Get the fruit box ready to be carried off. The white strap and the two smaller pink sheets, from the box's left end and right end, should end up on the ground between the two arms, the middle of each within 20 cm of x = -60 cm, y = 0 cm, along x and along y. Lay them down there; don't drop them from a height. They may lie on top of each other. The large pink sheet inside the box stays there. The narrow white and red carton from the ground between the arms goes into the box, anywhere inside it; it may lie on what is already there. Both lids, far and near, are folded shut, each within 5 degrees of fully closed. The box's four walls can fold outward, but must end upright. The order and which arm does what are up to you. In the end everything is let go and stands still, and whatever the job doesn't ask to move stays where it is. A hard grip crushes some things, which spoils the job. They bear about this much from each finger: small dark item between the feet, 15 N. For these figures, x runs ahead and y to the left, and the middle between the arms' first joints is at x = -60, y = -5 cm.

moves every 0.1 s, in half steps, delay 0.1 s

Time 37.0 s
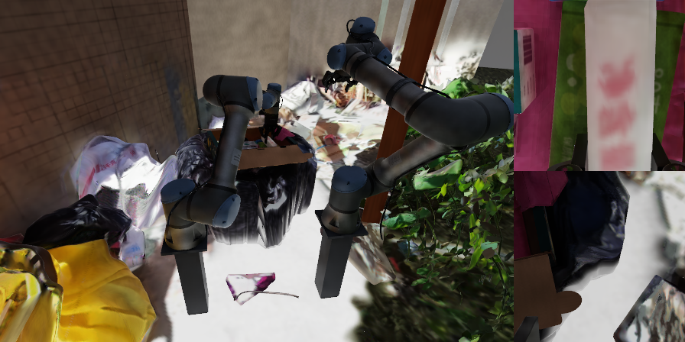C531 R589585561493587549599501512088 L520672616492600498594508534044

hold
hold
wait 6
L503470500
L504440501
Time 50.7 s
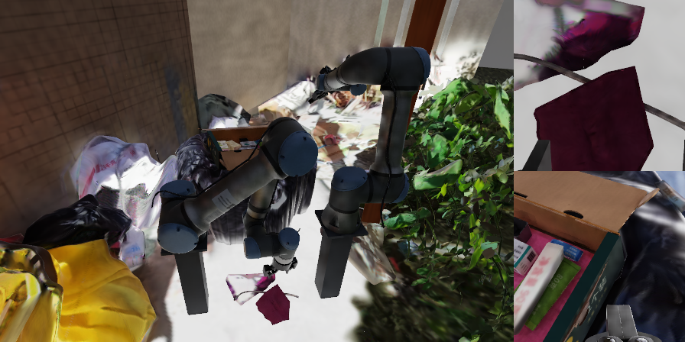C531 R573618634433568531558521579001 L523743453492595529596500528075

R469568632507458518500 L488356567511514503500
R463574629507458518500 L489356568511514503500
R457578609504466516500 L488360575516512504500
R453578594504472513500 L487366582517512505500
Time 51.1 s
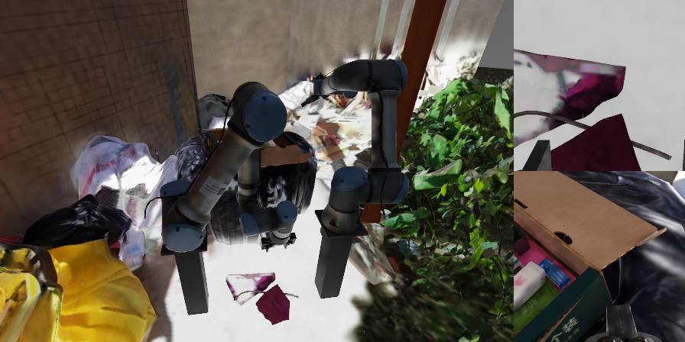C531 R567631657420558514533522592001 L521717466493592537598500519075

R447576571502478510500 L484376596523508508500
R446576561503480508500 L481382605526504508500
R440578547500484506500 L480394618531498511500
R435578540500486506500 L480402626535496512500
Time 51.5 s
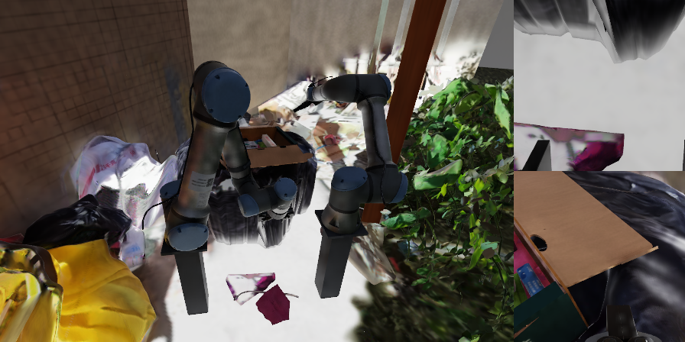C531 R557645669416554505520522596001 L517695485489585552599503516075

R434580536497488506500 L480414635538494515500
R434580533499490507500 L479420639540494514500
R435578529499490504500 L479432636535492512500
R437576525499492504500 L477442629534492511500
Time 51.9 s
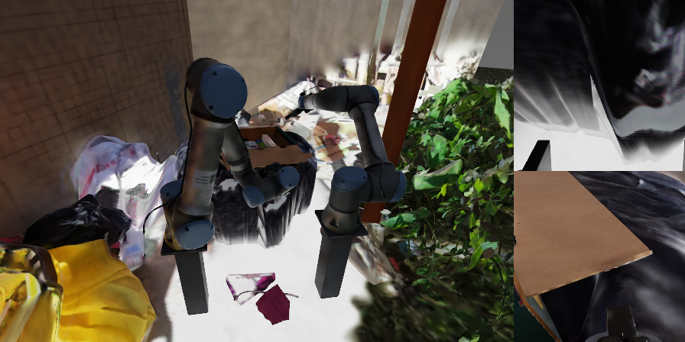C531 R545659676414551498512524596001 L513680510480568570597507522075

R445566516500494503500 L476464608523494508500
R452558509 L477482589514498505500
R460548503 L478498571
R463546500 L481504562
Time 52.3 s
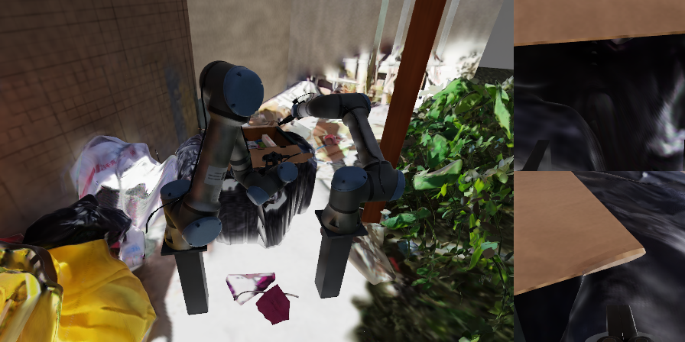C531 R536670678413549496509524597001 L509675528475559577597508525075

R479530499 L486506537
R490516499 L495504514
R500504500
hold
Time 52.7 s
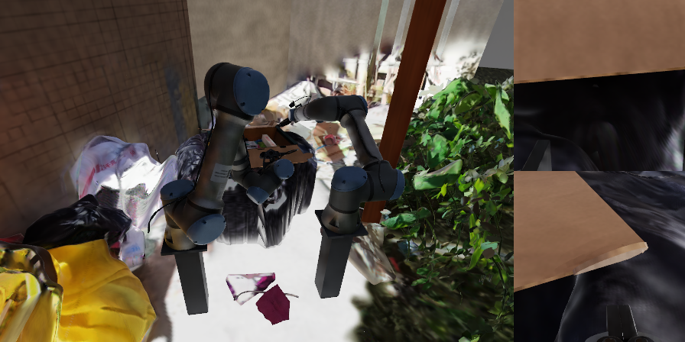C531 R533673678413549496509524597001 L507676532476559577597508525075

hold
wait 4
R490504499 L496500510500500500460
R480508497 L493498518500500500460
R467514496 L489498531500500500460
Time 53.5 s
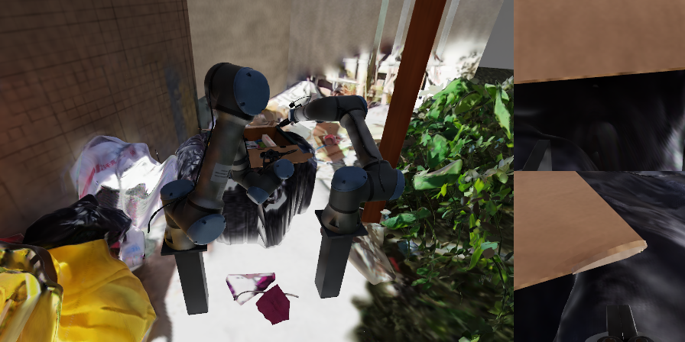C531 R532674678413549496509524597001 L507676534475559577597508525059

R465516496 L491498535501500501460
R460518495497498500500 L488500541503500500460
R460518495 L489500540501500499466
R466514498 L489498534501500499475
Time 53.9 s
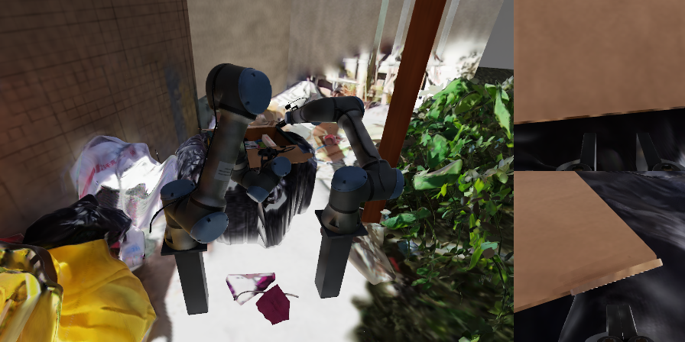C531 R525677677413549495508525597001 L504676540475558577597508525010

R473510499 L493498527500500500490
R483496503 L500484511
R489482509 L506468500
R495464517500498500500 L511446489
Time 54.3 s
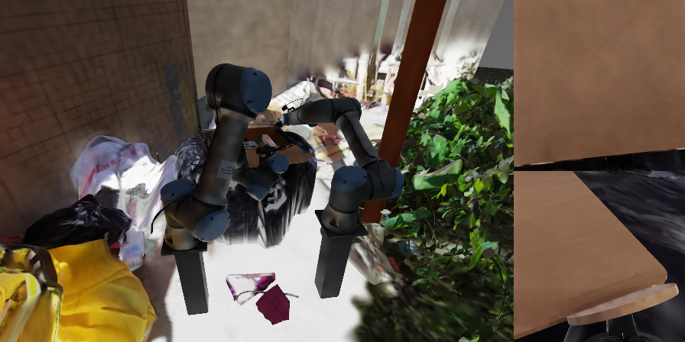C531 R521677678413549495508525597001 L504674543475559577597509525000

R496456518 L513436484
R497442520501494501500 L514422489
R499434518501494501500 L511416494
R502422513501492501500 L507412507
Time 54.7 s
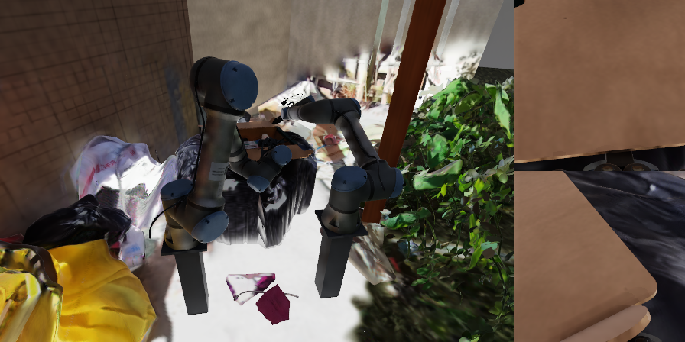C531 R521667681413549493505524597001 L506661540475559577597509525000

R504420504499494499500 L504412513500498500500
R510416493497494500500 L499416527499496499500
R514408486496496499500 L495418534
R519414471494498500500 L489426545496496496500
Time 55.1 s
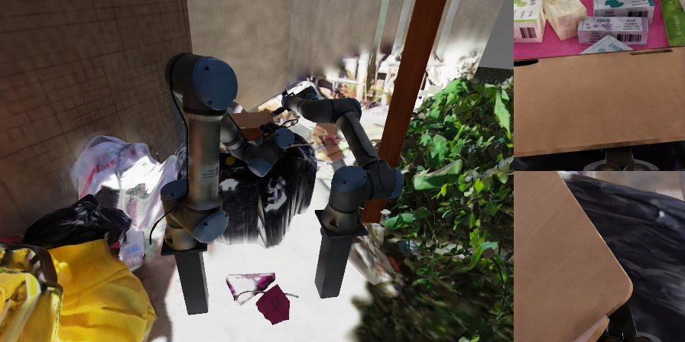C531 R522653681414549488502527596001 L506646544474559576596509526000

R522418463492500500500 L489428551494496497500
R526428450490504499500 L484436560491494497500
R528434446489506497500 L482442564491494497500
R529444436489508497500 L477452570490494496500
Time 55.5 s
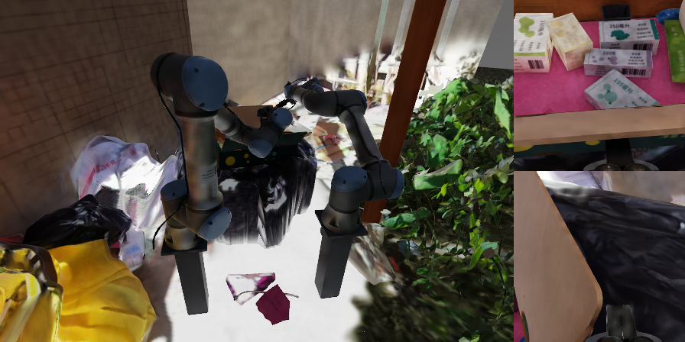C531 R526640672414550486504533594001 L503635554472563572595509529000

R530452435487508499500 L477458572490496496500
R530464426487508496500 L474472575490496496500
R532470425487508496500 L474478578490496496500
R530486418489510492500 L470494580490494496500
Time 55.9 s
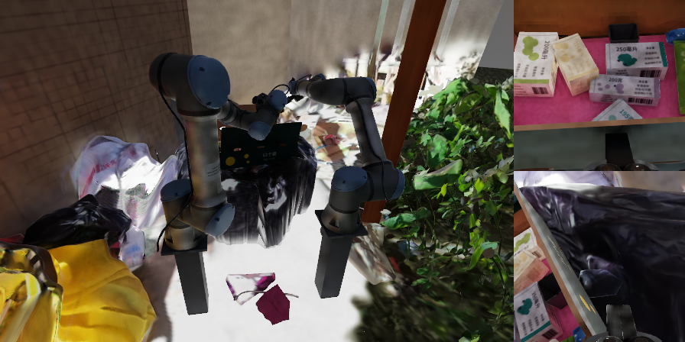C531 R532634659415550486509541591001 L498629567472569567595508531000

R530496418490512490500 L468502581490492496500
R526510416491514486500 L470518577490492496500
R523520419493512487500 L471524575490494496500
R519534426494512489500 L471536567491498497500
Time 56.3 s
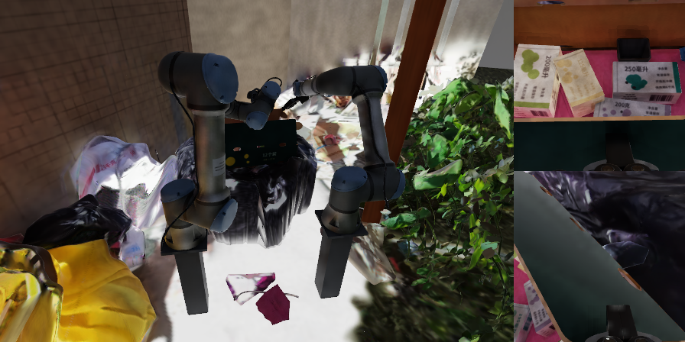C531 R537636644418556490520545587001 L493632581471574561593508535000

R513542429496510487500 L471540564491498497500
R508550441497510489500 L475548554493500496500
R504550448497508489500 L479552550493500496500
R501550462499508493500 L483554537494500497500
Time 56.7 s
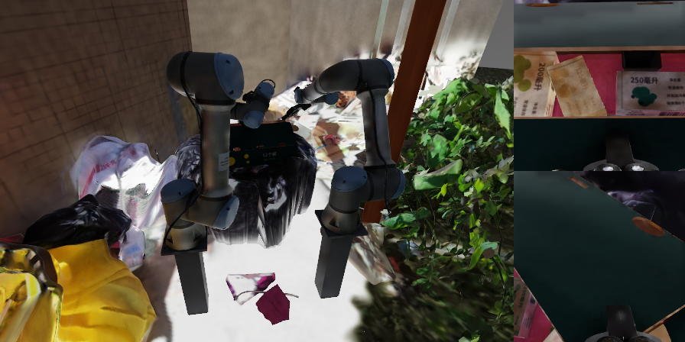C531 R539646633421561493529546584001 L488641592472577557593508535000

R500546469499508493500 L485550530
R498542479499506496500 L488544521496500499500
R498538482 L490544516
R497532489 L493538510
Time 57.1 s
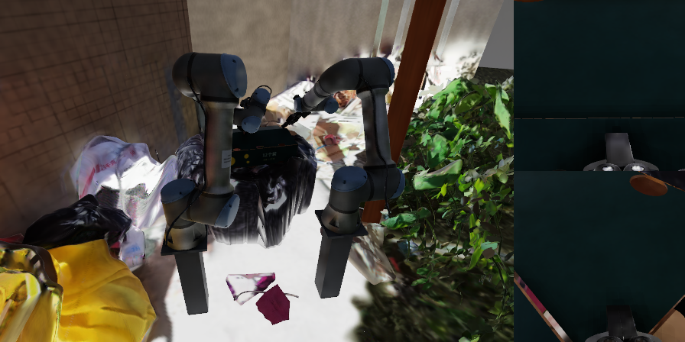C531 R539654628423564495533546582001 L486650596473579554593508535000

R497532489500500497500 L494530509499500499500
R497522494 L496522504
R500516494 L497516503
R500508497 L499508501
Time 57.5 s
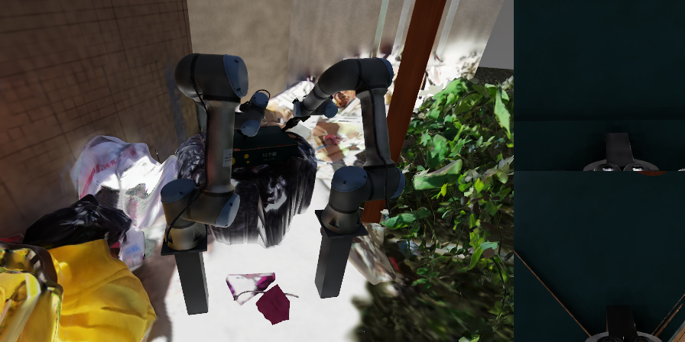C531 R539658627424565496534545582001 L485654597473580554593508535000

R500504497
hold
hold
hold
R506474500500500500540 L501470496500500500540
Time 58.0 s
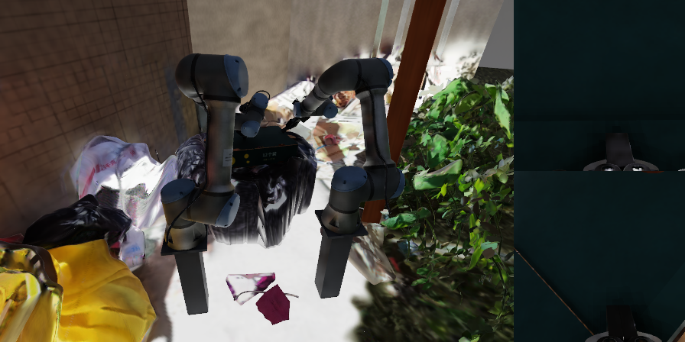C531 R539659627424565495534545582001 L485655597473580554593508535000

R514446500500500500540 L506442491500500500540
R525398503501500501540 L510394484501500499540
R533374504501500501540 L512370479501500499540
R535362504503500500540 L512356476501500499540
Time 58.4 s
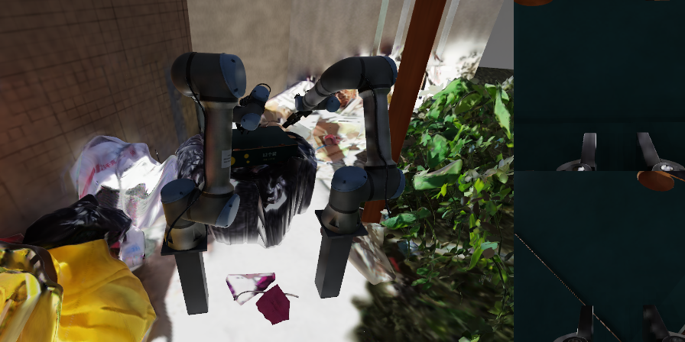C531 R543645627424565495534546582043 L486640594473580553593508535037

R534368502501500499540 L514362477501500501540
R527398501501500499532 L511392483501498501539
R520424503500500500518 L508418486500500500526
R510462501501500501505 L504460493501500499514
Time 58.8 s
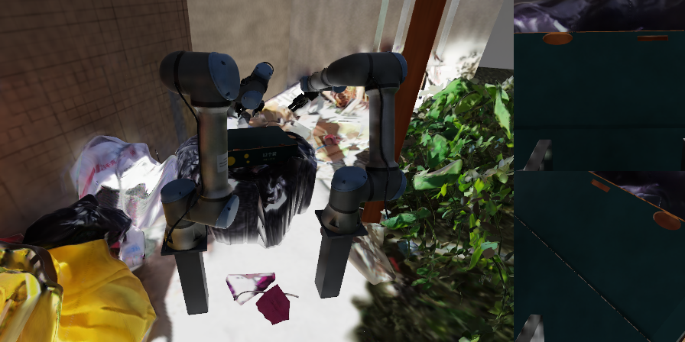C531 R548626627424565495534546582088 L488620591473580553593509535085

R504480501 L503480497
R500494500 L501496501
R501496501
R503496500
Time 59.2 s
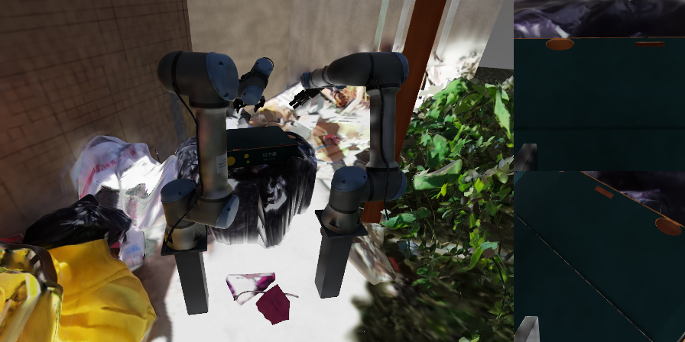C531 R548623627424565495534545582088 L488618590473580554593508535087

R501496499
hold
hold
hold
hold
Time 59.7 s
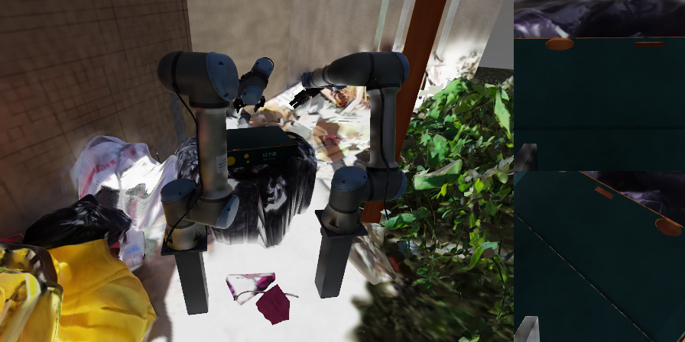C531 R548623627424565496534545583088 L488617591473580554593508535087

hold
hold
hold
hold
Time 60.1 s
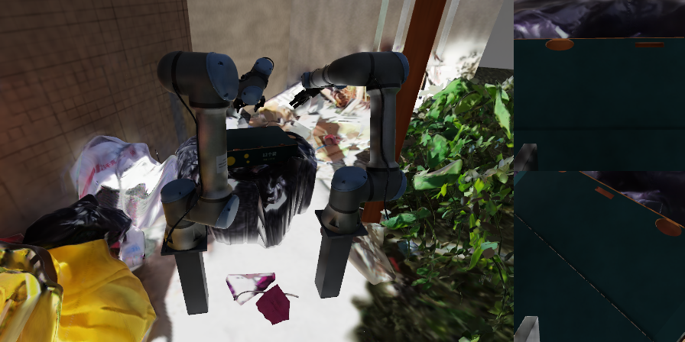C531 R548623627424565496534545583088 L488617591473580554593508535087

hold
hold
hold
hold
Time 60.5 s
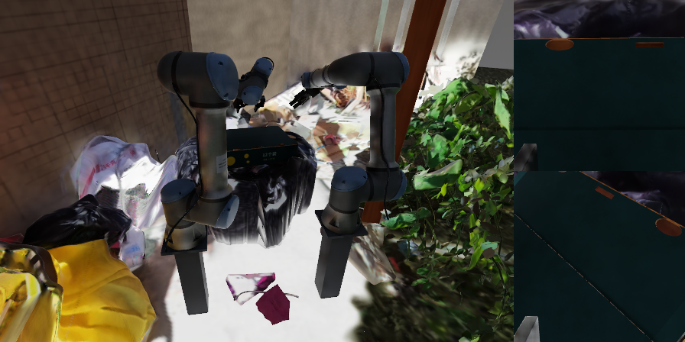C531 R548623627424565496534545583088 L488617591473580554593508535087

hold
hold
hold
hold
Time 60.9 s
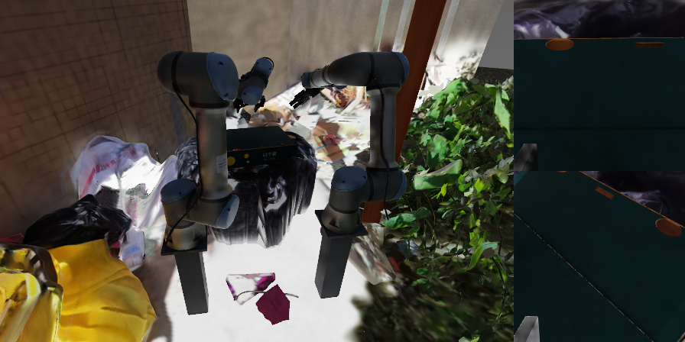C531 R548623627424565496534545583088 L488617591473580554593508535087

done
